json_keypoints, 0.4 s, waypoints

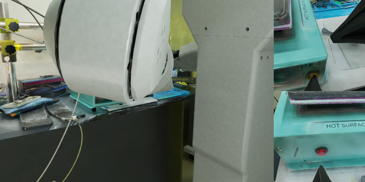R 420 62 50, 7 90 -42, 100 -8 -1, 0. L 350 114 52, 89 -19 -42, -21 -98 0, 0. Camera -350 567 273, 79 -56 -25, -58 -82 0
{"right": {"points": [411.5, -46.8, 100.2, 409.6, 62.5, 49.7, 429.5, 61.0, 49.6]}, "left": {"points": [243.6, 136.9, 102.4, 348.0, 104.7, 51.8, 352.1, 124.3, 51.8]}}

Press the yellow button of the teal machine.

{"right": {"points": [411.9, -46.6, 100.6, 410.1, 62.7, 50.2, 430.0, 61.2, 50.1]}, "left": {"points": [231.6, 138.1, 102.1, 336.0, 105.9, 51.5, 340.1, 125.5, 51.5]}}
